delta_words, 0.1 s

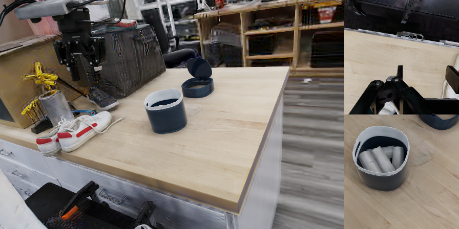R -258 156 567, -13 98 -14, -93 -7 36, 64. Camera 423, -10 47 88, 98 20 0

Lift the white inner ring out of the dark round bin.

R right 23 down 20 away 35 tipaway 1 ccw 4 tipright 1 close 1
